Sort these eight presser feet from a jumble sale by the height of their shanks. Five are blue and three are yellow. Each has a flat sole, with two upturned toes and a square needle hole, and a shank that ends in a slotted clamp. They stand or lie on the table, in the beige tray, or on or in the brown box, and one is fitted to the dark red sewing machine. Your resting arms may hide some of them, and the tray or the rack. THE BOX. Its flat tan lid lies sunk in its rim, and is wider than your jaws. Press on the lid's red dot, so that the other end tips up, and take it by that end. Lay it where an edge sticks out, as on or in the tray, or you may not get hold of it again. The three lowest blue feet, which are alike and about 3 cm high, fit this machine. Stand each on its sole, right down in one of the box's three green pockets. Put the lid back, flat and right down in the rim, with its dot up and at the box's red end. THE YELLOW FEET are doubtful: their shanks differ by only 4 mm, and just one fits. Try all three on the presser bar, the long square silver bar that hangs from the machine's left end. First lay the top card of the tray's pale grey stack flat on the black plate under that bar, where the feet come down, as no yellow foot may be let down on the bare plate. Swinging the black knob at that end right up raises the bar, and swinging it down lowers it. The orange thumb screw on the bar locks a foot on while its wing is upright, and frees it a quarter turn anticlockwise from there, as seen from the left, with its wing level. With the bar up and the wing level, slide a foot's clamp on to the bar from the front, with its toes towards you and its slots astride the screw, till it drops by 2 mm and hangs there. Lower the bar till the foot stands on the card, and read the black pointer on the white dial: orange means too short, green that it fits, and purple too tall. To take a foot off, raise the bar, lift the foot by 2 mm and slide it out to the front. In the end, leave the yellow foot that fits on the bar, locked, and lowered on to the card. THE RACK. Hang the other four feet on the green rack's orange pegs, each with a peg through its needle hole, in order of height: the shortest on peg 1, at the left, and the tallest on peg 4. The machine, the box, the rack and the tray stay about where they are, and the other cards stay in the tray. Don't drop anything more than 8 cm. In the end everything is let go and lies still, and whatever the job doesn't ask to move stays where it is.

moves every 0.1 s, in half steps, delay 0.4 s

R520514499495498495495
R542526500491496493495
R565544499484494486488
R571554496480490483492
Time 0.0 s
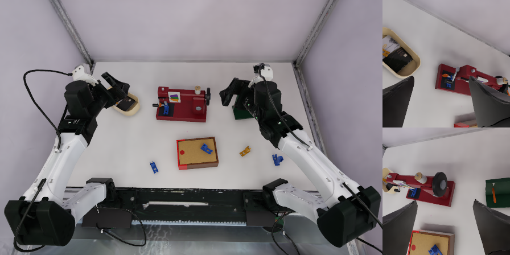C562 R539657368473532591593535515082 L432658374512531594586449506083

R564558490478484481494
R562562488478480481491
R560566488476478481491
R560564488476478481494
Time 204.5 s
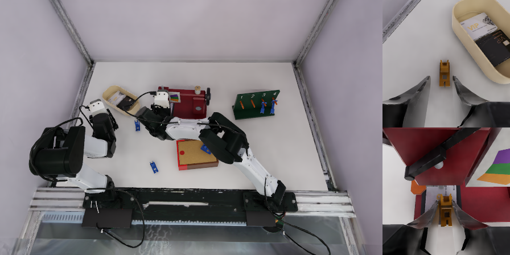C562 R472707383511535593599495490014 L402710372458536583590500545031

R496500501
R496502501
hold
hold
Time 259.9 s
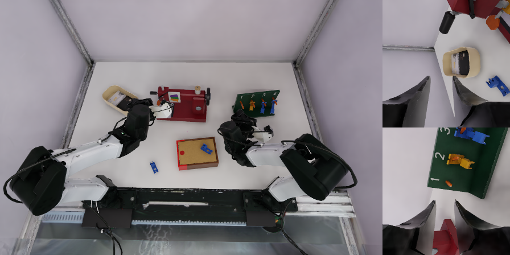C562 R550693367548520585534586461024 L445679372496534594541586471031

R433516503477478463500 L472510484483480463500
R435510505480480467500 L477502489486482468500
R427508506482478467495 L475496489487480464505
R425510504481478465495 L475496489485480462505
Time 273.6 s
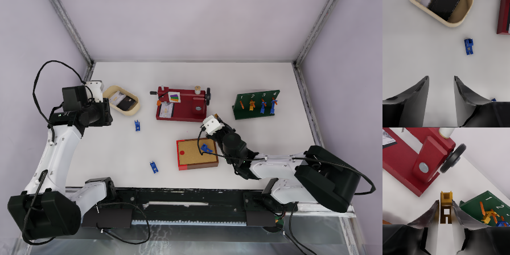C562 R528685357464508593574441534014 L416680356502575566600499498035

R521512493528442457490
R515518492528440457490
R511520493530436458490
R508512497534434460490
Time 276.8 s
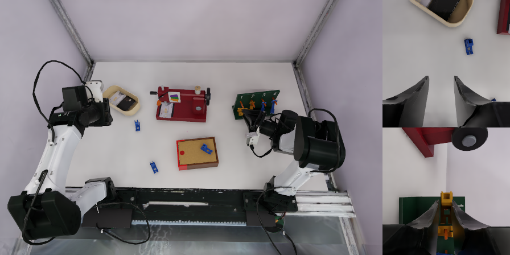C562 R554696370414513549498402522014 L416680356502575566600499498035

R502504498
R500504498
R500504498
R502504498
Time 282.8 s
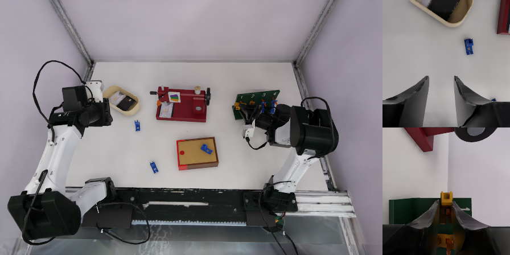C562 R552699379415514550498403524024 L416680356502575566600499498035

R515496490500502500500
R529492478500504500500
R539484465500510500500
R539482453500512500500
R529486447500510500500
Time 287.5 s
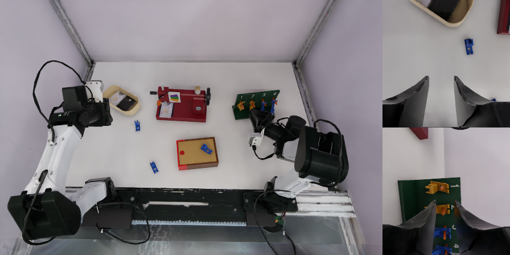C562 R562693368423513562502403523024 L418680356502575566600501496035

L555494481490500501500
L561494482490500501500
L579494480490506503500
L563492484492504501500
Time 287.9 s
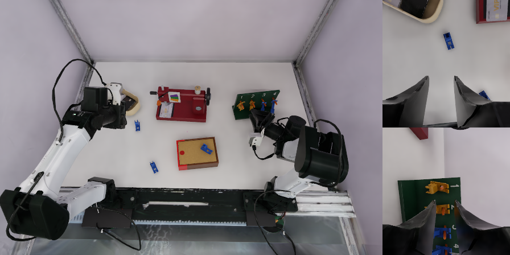C562 R562693368423513562502403523024 L434682353510578561598501482035

L557494483492500501500
L559494482492500503500
L579496480490506503500
L592500476488510502500
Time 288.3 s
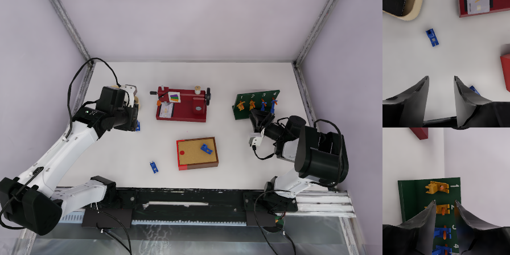C562 R562693368423513562502403523024 L445683350513581557597501476035

L586502477488506502500
L584502477489506505500
L584504477489506505500
L584504477489506505500
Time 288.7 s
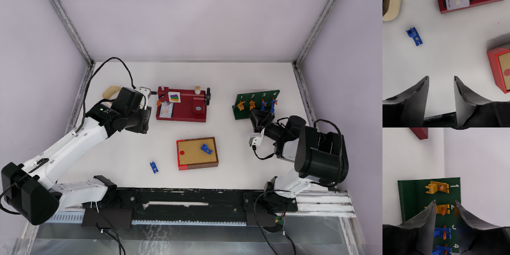C562 R562693368423513562502403523024 L456684348515584553595501470035

L584506477489506505500
L584508477489508505500
L584510477489508505500
L584510477489510505500
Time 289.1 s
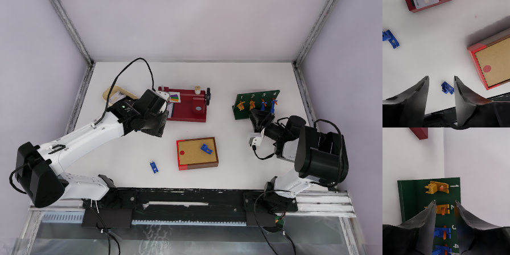C562 R562693368423513562502403523024 L470686345517587546593501463035

L586512475489510505500
L586514473489510505500
L587514471487512504500
L583516469487512504500
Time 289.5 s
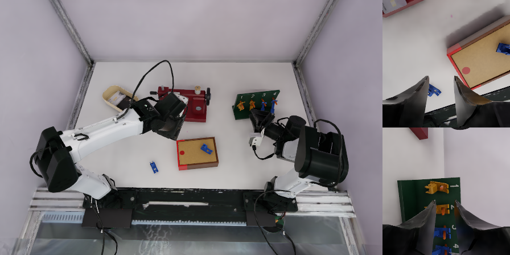C562 R562693368423513562502403523024 L484689342519589541590501456035

L577516470487510504500
L565514470487510504500
L552510473487508504500
L538506475490506503500
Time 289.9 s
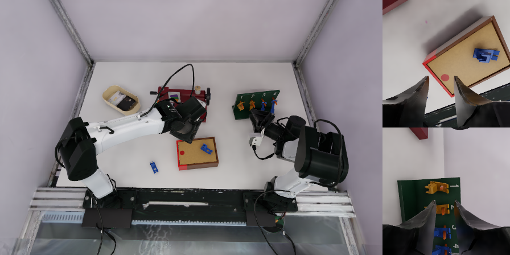C562 R562693368423513562502403523024 L498693340520591536586501450035

L530504476490504503500
L526502475492504503500
L525502477492504503500
L523502479492502503500
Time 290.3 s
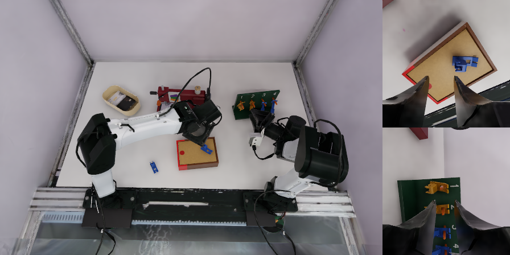C562 R562693368423513562502403523024 L508696339521592532584500445035

L519502478491502505500
L519502478493502505500
L519502478493504505500
L513500478494502503500
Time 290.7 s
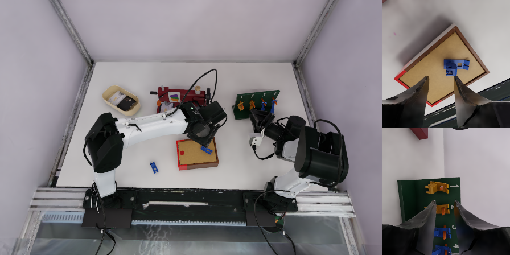C562 R562693368423513562502403523024 L511697338521593530582499443035

L507498481494502503500
L502496484494500503500
L502494484496500503500
L502494484496500503500
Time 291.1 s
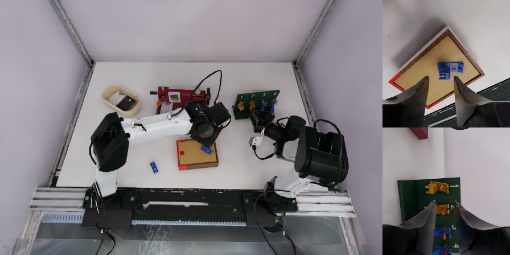C562 R562693368423513562502403523024 L514698337521593529582499442035

L502496484
L502496486
L499500490
L497502494
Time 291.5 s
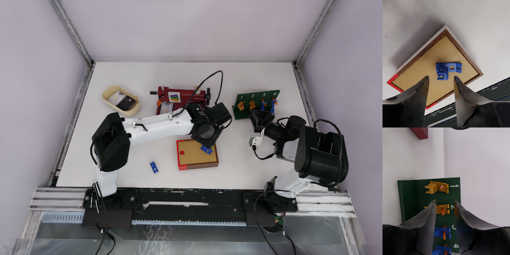C562 R562693368423513562502403523024 L514698337521594528581499442035

hold
hold
hold
hold
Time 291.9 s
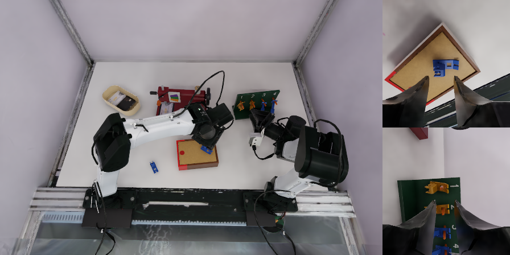C562 R562693368423513562502403523024 L515697335520594527581499442035

L499512504500498500500
L497520508
L497528510500496500500
L497532510
L497536506
L497536504
L497534506
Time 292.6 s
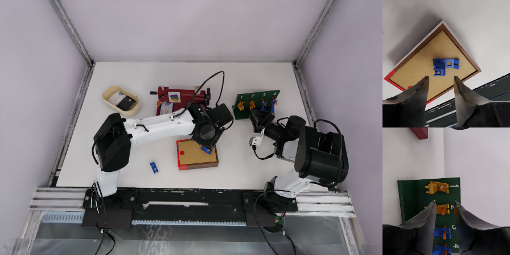C562 R562693368423513562502403523024 L515698335520594526582499442035

L497534506
L495532505
L495526505
L496520503
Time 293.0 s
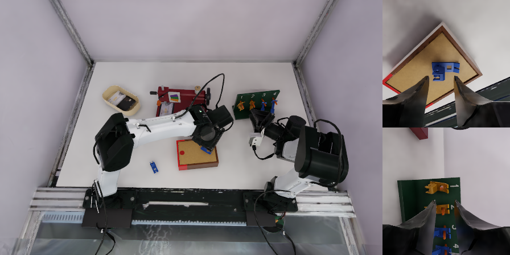C562 R562693368423513562502403523024 L515701335519595526582499443035

L495516505
L496516503
L494516503
L494514503
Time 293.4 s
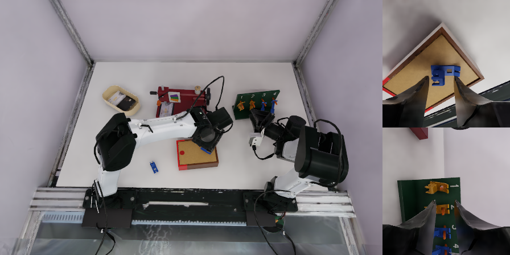C562 R562693368423513562502403523024 L515703335519594526582499443035

L497508504
L499502506
L499500506
L497500504
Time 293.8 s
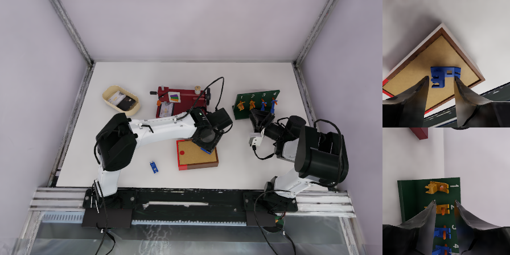C562 R562693368423513562502403523024 L514705335519595526582499443035

L497500504
hold
hold
hold
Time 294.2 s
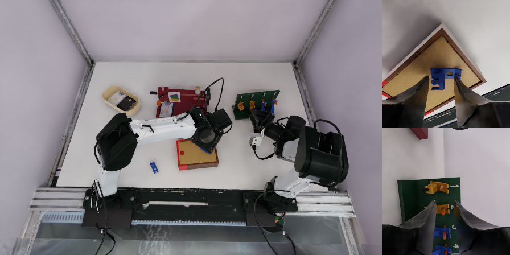C562 R562693368423513562502403523024 L515705335520594526582499443035

L498500500500500502465
L498500500500500502465
L498500500500500502477
L498500500498500502482
L498500500498500502482
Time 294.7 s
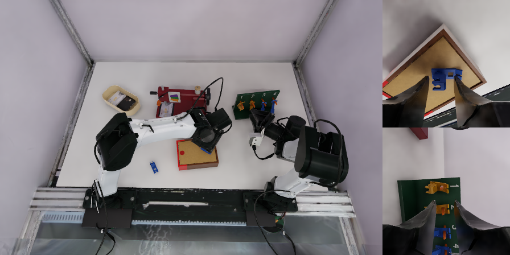C562 R562693368423513562502403523024 L515705335520594527582499443024

L498500498498500502482
L500480500
L500460500
L500446498
L502432498
L500446498
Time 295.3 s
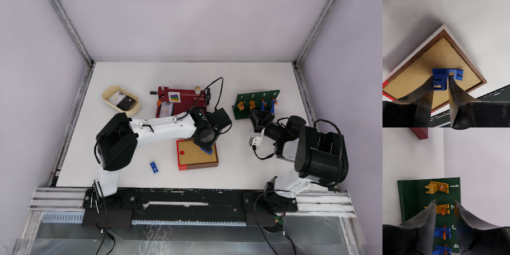C562 R562693368423513562502403523024 L514705335519595526582499443019

L498460498
L498472498
L502474498503500494490
L506474501503500492490
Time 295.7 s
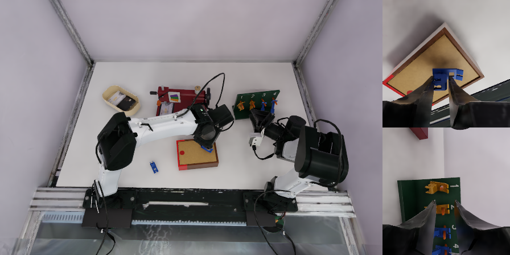C562 R562693368423513562502403523024 L515699336517595526582500443019

L508474501503500492490
L508474501503500492490
L506476501503500492490
L504480501503500492490
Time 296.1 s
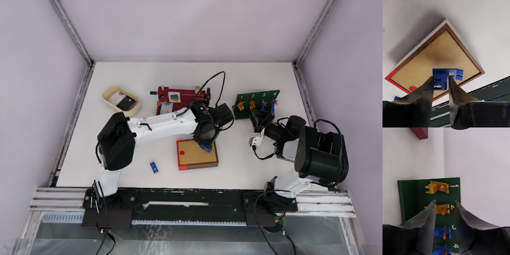C562 R562693368423513562502403523024 L513699335516596525582501443019

L502488500
hold
L502508500
L502512500
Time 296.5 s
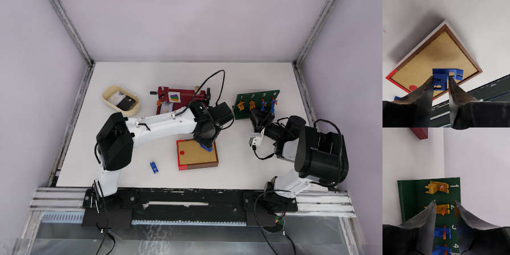C562 R562693368423513562502403523024 L514696335518595526582499443019

L502512500
L500512500
L500512500
L498512500
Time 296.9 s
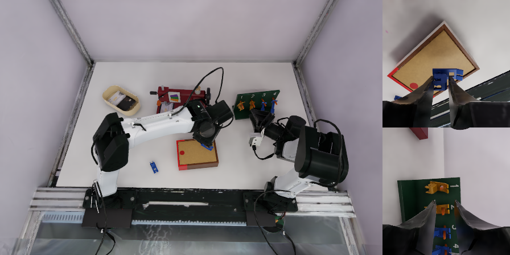C562 R562693368423513562502403523024 L514695335520594526582498443019

L496512497
L496512497
L496510497
L498508500
L498508500
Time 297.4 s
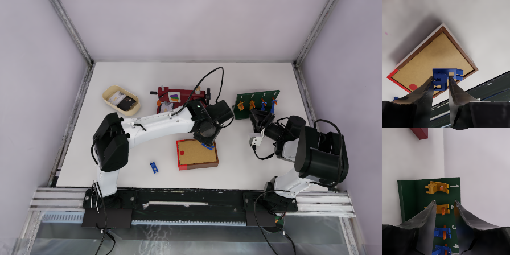C562 R562693368423513562502403523024 L515695336521594527582498443019

L498508500
L476500495499504504490
L455492490500508502490
L429482486502514502490
L417458489504518497490
L424440494508520489490
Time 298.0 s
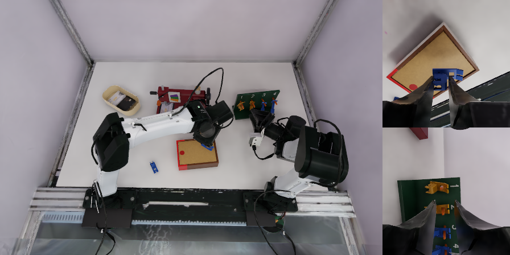C562 R562693368423513562502403523024 L514696335520594526582499443019

L426446498510524487490
L421464499507528491490
L421480499507530495490
L425494506507532495490
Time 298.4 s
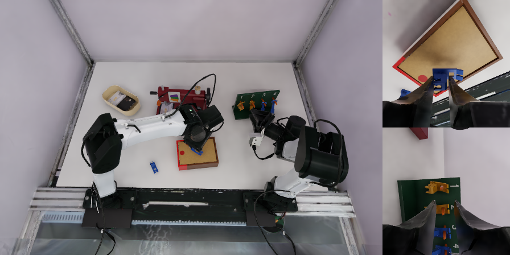C562 R562693368423513562502403523024 L501697332516596523580501440019

L428506512507534493490
L433512515507534493490
L444526523509536493490
L458536531509538491490
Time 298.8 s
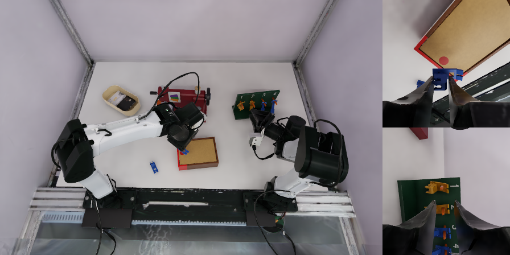C562 R562693368423513562502403523024 L487695332519596522575501433019

L467542534509538491490
L479542537509534491490
L495536538512532489490
L503532535509528491490
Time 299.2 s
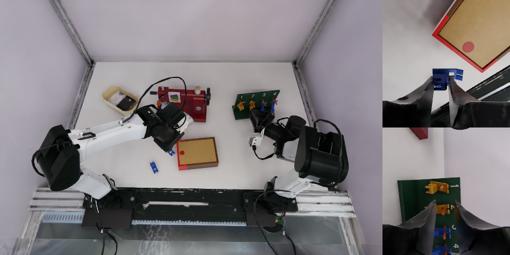C562 R562693368423513562502403523024 L475702333521596519567500426019

L506532529507524493490
L507520521505518495490
L508516515505516495490
L508514513505512495490
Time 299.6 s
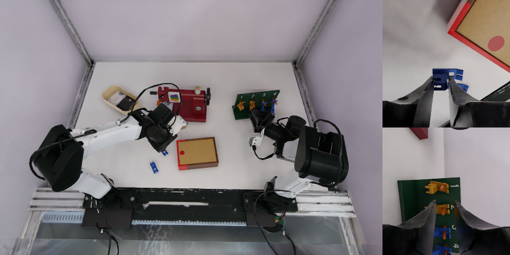C562 R562693368423513562502403523024 L470710337525595518558501419019

L507516511505510495490
L503514508503508496490
L505512507503508496490
L507512507503508496490
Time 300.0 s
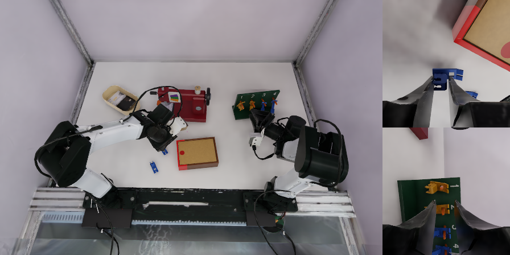C562 R562693368423513562502403523024 L470713340526595518554501416019

L507516505503508496490
L506514503501506496490
L507508505503506496490
L507502505503506496490
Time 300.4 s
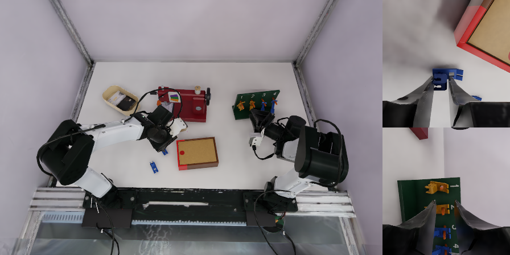C562 R562693368423513562502403523024 L470716340527595518553501415019

L506502503501506496490
L504502503500506498490
hold
hold
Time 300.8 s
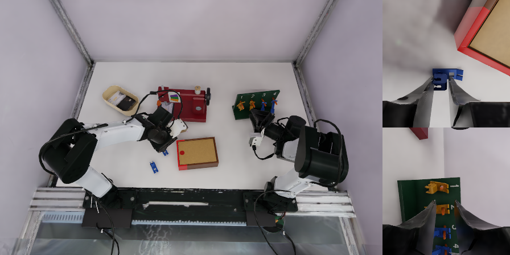C562 R562693368423513562502403523024 L470718341527594519553501415019

hold
hold
L502502500500500500514
L502502500500500500510
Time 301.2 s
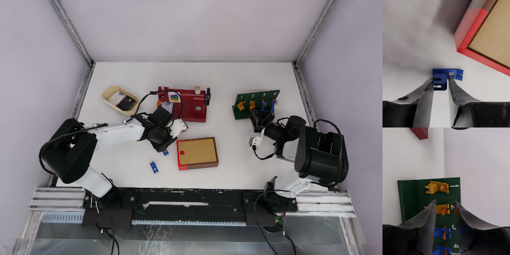C562 R562693368423513562502403523024 L470718341528594518551501414019

L502502500500500500509
hold
L500492498
L498492498
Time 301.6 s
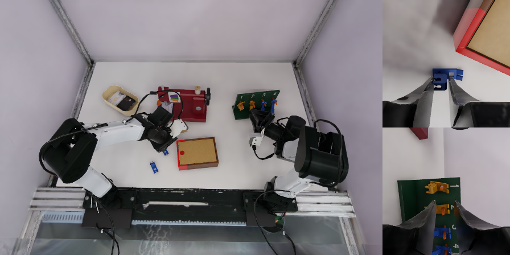C562 R562693368423513562502403523024 L470718341529594518550501414029

L498480498
L498466498
L498450498
L500436500
L503430504
L503432504
